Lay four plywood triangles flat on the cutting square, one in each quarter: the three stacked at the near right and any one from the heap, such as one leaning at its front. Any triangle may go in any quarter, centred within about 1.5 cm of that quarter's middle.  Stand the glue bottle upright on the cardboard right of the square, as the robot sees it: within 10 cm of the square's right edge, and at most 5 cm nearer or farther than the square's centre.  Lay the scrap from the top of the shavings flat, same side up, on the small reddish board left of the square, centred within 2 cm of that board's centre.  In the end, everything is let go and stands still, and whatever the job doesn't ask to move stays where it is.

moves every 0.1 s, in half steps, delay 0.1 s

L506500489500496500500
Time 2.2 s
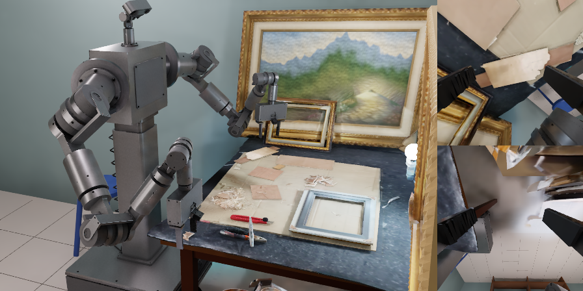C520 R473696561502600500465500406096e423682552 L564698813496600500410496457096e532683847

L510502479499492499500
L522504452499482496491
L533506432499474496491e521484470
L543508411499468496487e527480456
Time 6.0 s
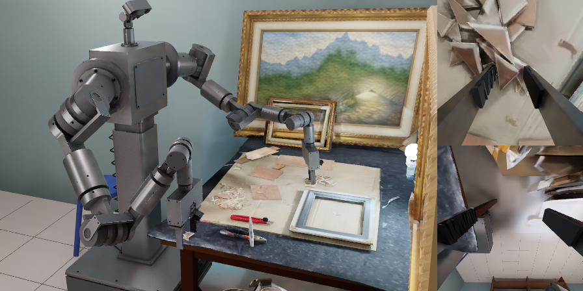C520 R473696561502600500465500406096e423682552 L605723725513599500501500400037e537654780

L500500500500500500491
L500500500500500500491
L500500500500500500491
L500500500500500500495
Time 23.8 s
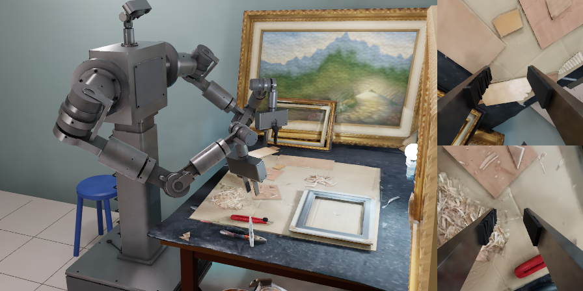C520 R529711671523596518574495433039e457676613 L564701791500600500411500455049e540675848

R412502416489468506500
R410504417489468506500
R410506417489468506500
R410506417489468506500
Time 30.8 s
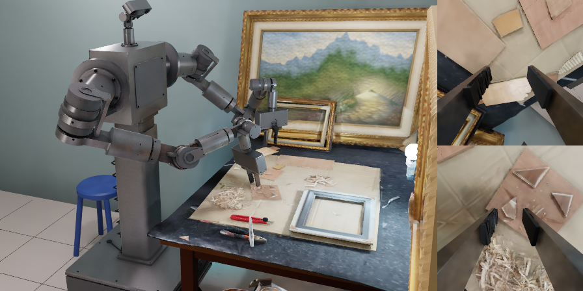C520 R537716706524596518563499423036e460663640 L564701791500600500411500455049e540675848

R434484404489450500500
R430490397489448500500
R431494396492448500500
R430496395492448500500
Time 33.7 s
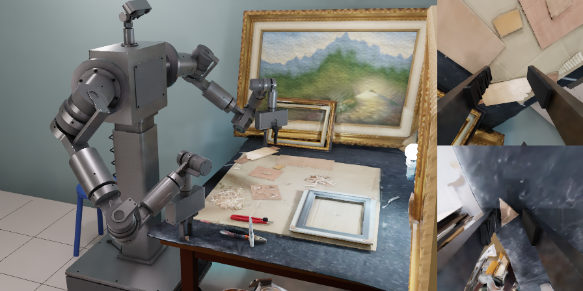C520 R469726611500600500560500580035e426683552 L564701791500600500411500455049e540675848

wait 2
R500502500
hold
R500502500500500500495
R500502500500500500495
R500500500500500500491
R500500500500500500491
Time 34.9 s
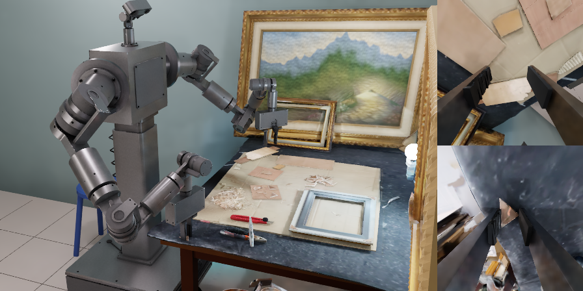C520 R469726611499600500560500580025e426683553 L564701791500600500411500455049e540675848

R500500500500500500495
R500500500500500500505
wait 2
R504482504500504500500
R510466510501506499500
R549460553504536499500
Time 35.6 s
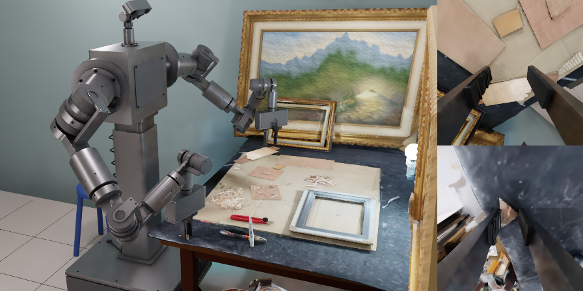C520 R469722612500600500562500578025e431683558 L564701791500600500411500455049e540675848

R583460593506564500500
R604466625508580497500
R619474639510590499500
R621482645511592500500
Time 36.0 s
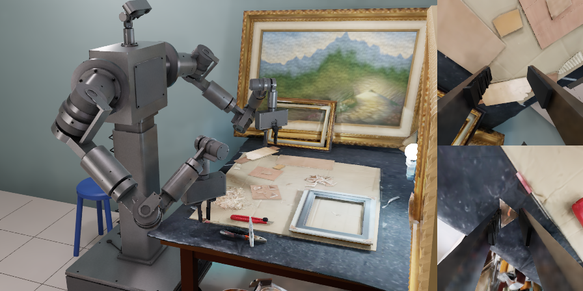C520 R488716632502600504593497537025e444683576 L564701791500600500411500455049e540675848

R620486646510592499500
R620492646510592499500
R619496645510592499500
R617504643511594500500
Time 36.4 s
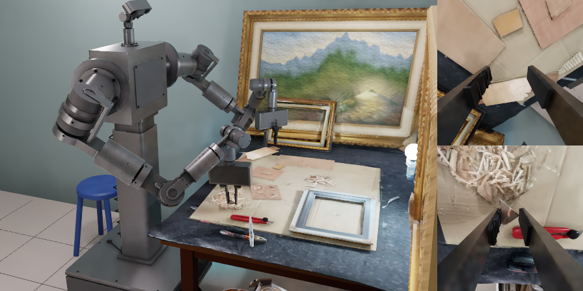C520 R519715666509599508590495456025e457674612 L564701791500600500411500455049e540675848

R617508643511592500500
R594518618508574500500e525412628
R572524596506558500500e521410604
R536524555503532500500
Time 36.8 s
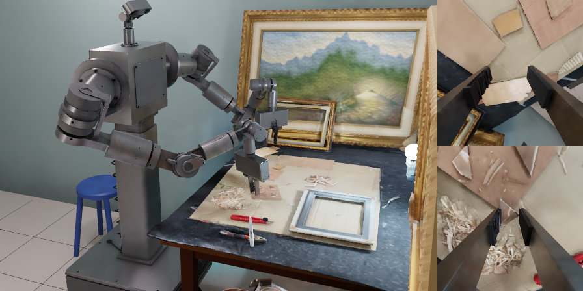C520 R540720691515599508550500413025e463661636 L564701791500600500411500455049e540675848

R509520517500508500500
R501514501
hold
hold
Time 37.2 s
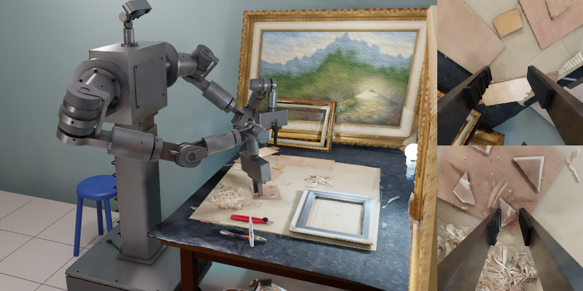C520 R541722693515599507547500412025e464656642 L564701791500600500411500455049e540675848

hold
R500500500500500500514
R500500500500500500511
hold
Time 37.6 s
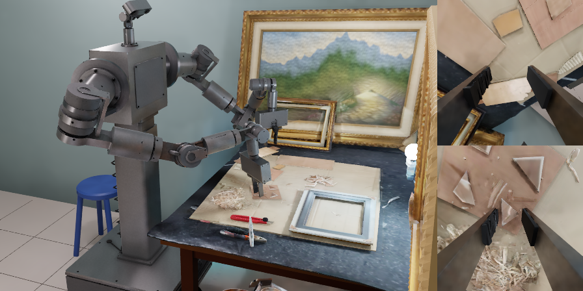C520 R541722693515599507547500412037e464656642 L564701791500600500411500455049e540675848

hold
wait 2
R500490500
R500478500
R500452492500496500500
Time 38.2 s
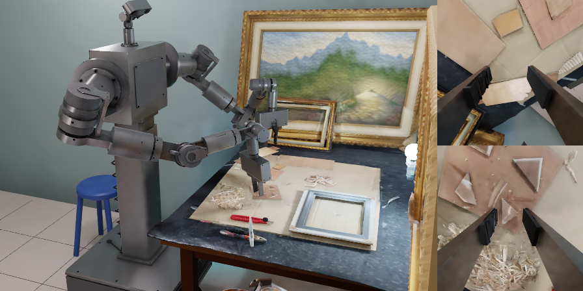C520 R541720693515599507547500412037e465655641 L564701791500600500411500455049e540675848

R498432482500492500500
R495424453499482501500
R491420429496474501500
R489432408496468501500
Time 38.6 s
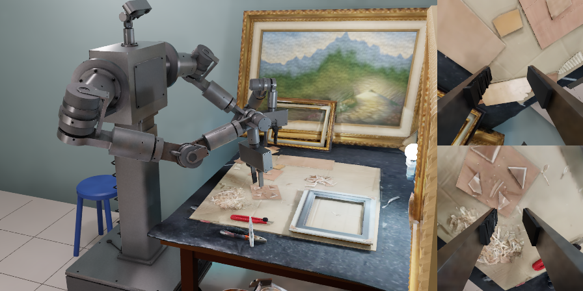C520 R540706686513599508556499417037e467655636 L564701791500600500411500455049e540675848

R488446398496464501500
R486460391496462501500e505518435
R486470388496460501500e504518436
R484478388494460503500
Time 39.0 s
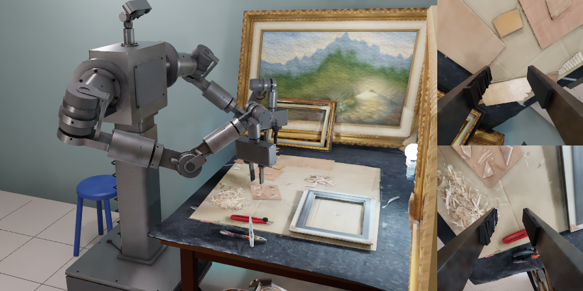C520 R536695664509599507577498437037e469657622 L564701791500600500411500455049e540675848

R483482386494460503500
R483486383494460503500
R485492381494460503500
R483496383494458503500
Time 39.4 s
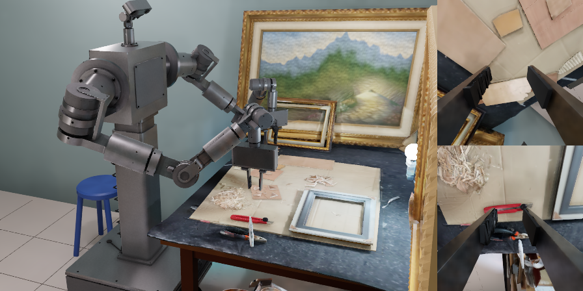C520 R532691640505600506593498464036e470660605 L564701791500600500411500455049e540675848

R483498383494458503500e487512428
R483504383496460501500e482512432
R482508387496460501500
R485510404494466503500
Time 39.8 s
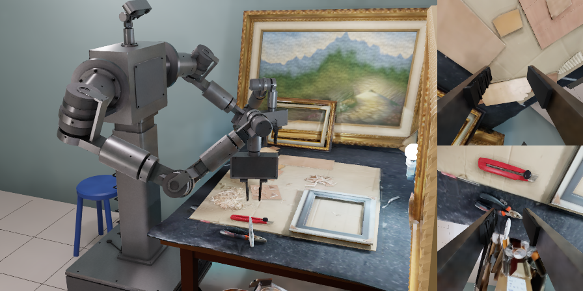C520 R528691612501600502600499501036e467661588 L564701791500600500411500455049e540675848

R488512421496474501500
R492514448497484500500
R496514470499492501500e489512494
R498508487e494510509
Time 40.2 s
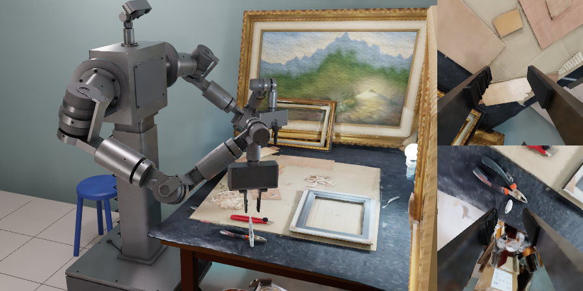C520 R526694600500600500599500514036e464662579 L564701791500600500411500455049e540675848

hold
hold
hold
R500510500500502500500
R500518500500504500500
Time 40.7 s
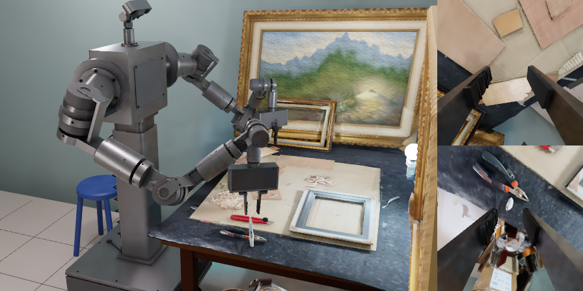C520 R526695600500600500599500514036e463664580 L564701791500600500411500455049e540675848

R499540499500512500500
R499558499500518500500
R497572500500510500500
R497578500e472540517
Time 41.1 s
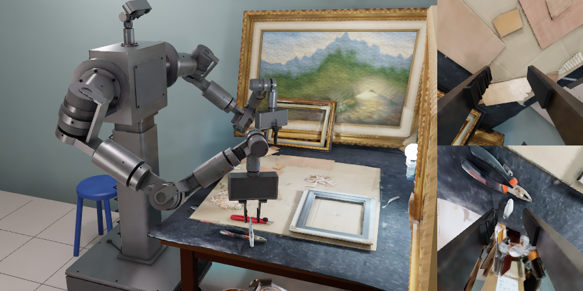C520 R527706600501600500600499506036e460669581 L564701791500600500411500455049e540675848

R497562500e478530517
R497546503
R499528499500500500487
R499518499500500500488
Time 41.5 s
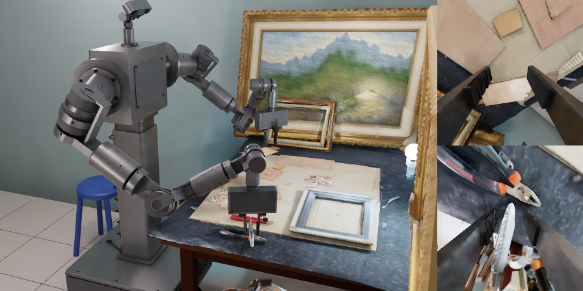C520 R526717600501600500600499506028e456674582 L564701791500600500411500455049e540675848

R500510500
hold
hold
hold
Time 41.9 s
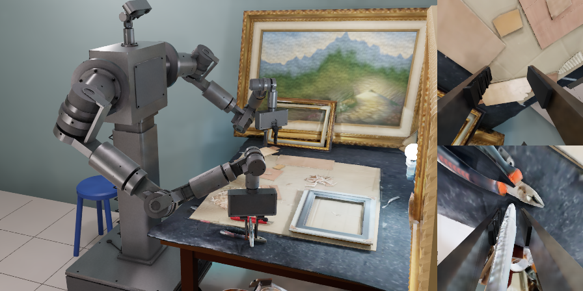C520 R526718600501600500600499506025e455675582 L564701791500600500411500455049e540675848

R500500500500500500495
R500500500500500500495
R500500500500500500493
R500500500500500500493
R500500500500500500493
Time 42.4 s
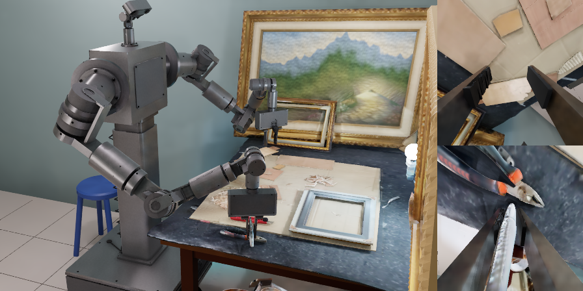C520 R526718600501600500600499506016e455675582 L564701791500600500411500455049e540675848

R500500500500500500494
R500500500500500500495
R500500500500500500495
R500500500500500500495
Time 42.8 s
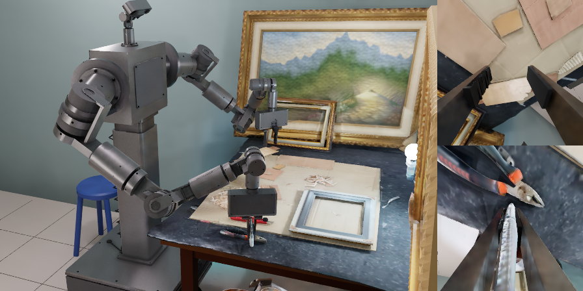C520 R526718600501600500600499506011e455675582 L564701791500600500411500455049e540675848

R500500500500500500506
hold
hold
hold
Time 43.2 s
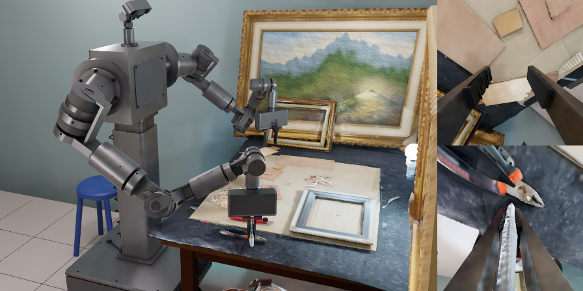C520 R526718600501600500600499506010e455675582 L564701791500600500411500455049e540675848

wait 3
R500486500
R500472500
R504462507500502500500
R506458514
R513462547500510500500
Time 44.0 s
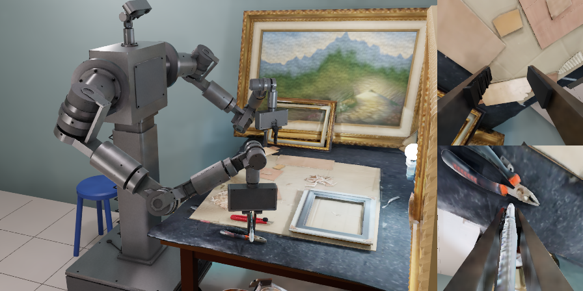C520 R526712601500600500600500505010e458672584 L564701791500600500411500455049e540675848

R520470576500518500500
R525480597500518500500
R526486604500520500500
R528492606500520500500
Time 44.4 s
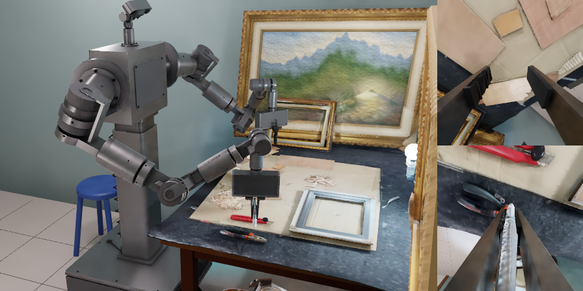C520 R531707617500600500600500492010e464668596 L564701791500600500411500455049e540675848

R528496606501520499500e518476593
R525500606501520499500e515474593
R524502610501520501500
R525506606500520500500
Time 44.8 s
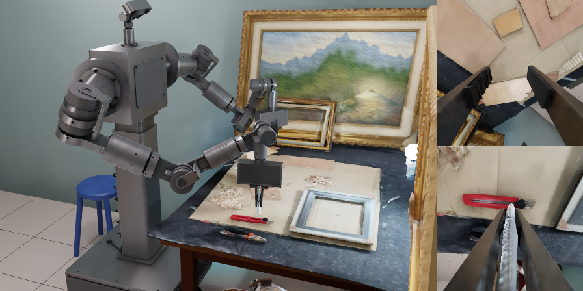C520 R537706639500600500597500476010e468662614 L564701791500600500411500455049e540675848

R526508604500520500500
R525516600500518500500
R523522596500518500500
R513526566500512500500
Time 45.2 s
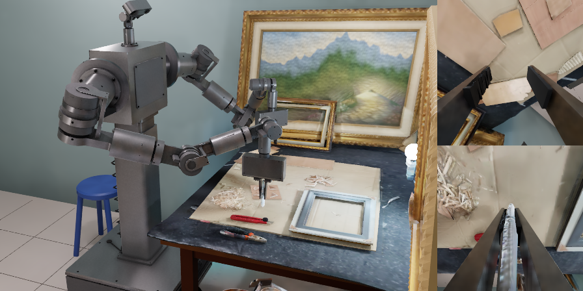C520 R543710661500600500592500462010e471652629 L564701791500600500411500455049e540675848

R507528538500506500500
R503526517
R499516504
R500508500
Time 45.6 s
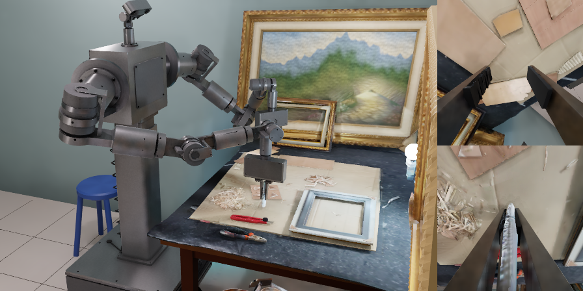C520 R544715668500600500591500458010e471647635 L564701791500600500411500455049e540675848

hold
hold
hold
hold
R500500500500500500530
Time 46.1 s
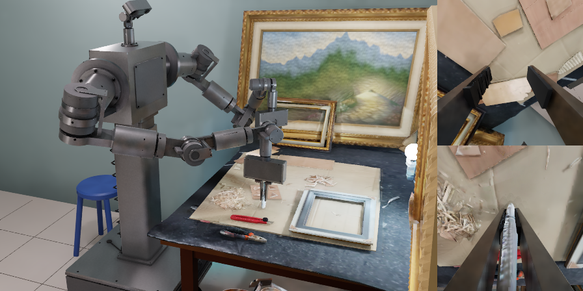C520 R544716668500600500591500458010e471647635 L564701791500600500411500455049e540675848

R500500500500500500530
R500500500500500500510
hold
hold
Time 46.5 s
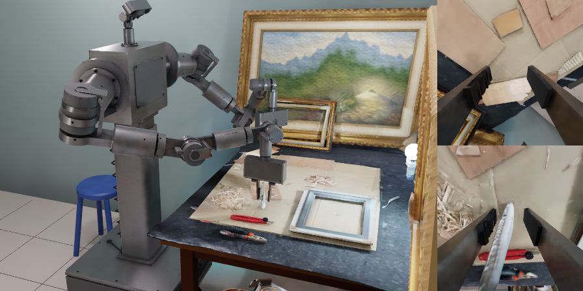C520 R544716668500600500591500458040e471647635 L564701791500600500411500455049e540675848

hold
R500488500
R500476500
R500450500
R500426500
R503422500
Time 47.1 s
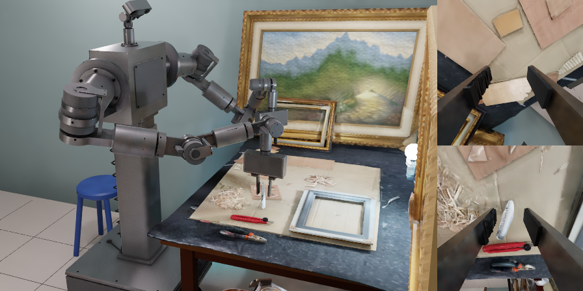C520 R544708668500600500591500458040e472645635 L564701791500600500411500455049e540675848

R503426500
R491442492
R481458485
R464470451
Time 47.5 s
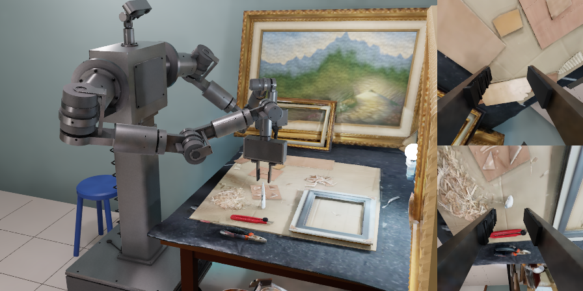C520 R543694667500600500591500458040e472643637 L564701791500600500411500455049e540675848

R446474427
R437484413
R433490406
R440494416
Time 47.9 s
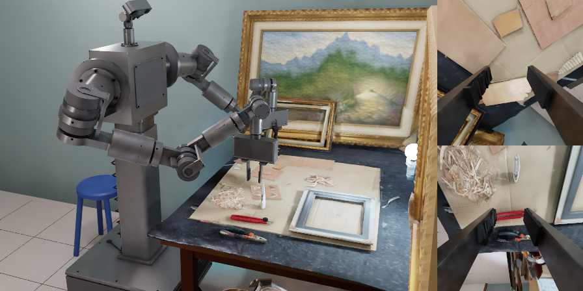C520 R531688651500600500591500458040e468656630 L564701791500600500411500455049e540675848

R448498430
R466500452
R481500470
R491500486
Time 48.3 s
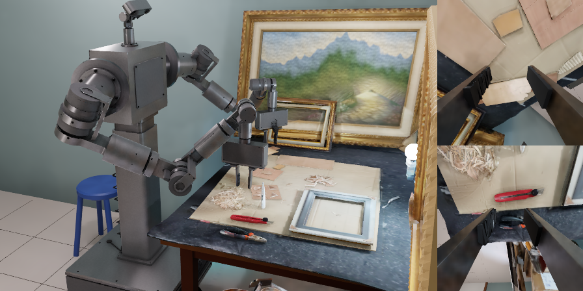C520 R521687638500600500591500457040e464665622 L564701791500600500411500455049e540675848

R499502496
hold
hold
hold
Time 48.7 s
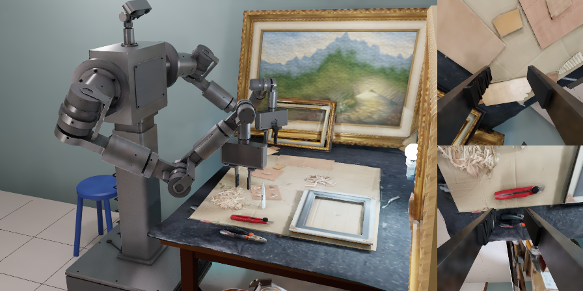C520 R521687637500600500590500457040e464665621 L564701791500600500411500455049e540675848

hold
hold
hold
hold
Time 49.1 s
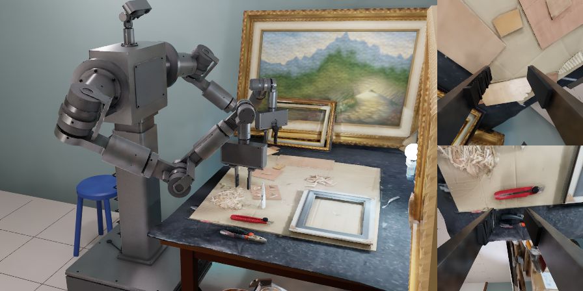C520 R521687637500600500591500458040e464665621 L564701791500600500411500455049e540675848

hold
hold
hold
hold
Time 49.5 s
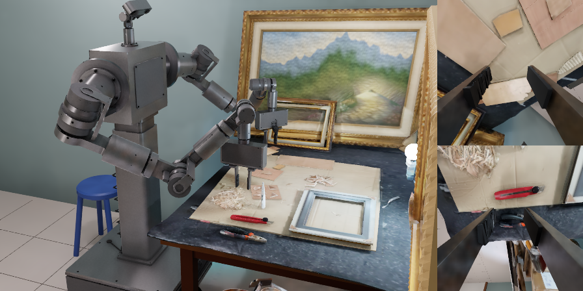C520 R521687637500600500591500458040e464665621 L564701791500600500411500455049e540675848

hold
hold
hold
hold
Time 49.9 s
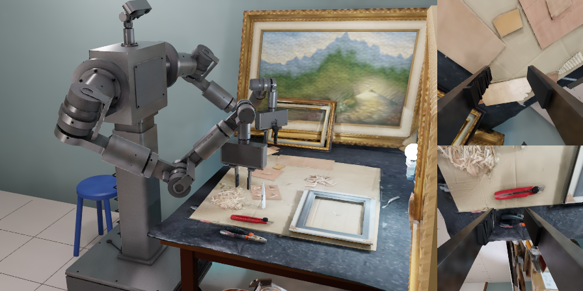C520 R521687637500600500591500458040e464665621 L564701791500600500411500455049e540675848

done
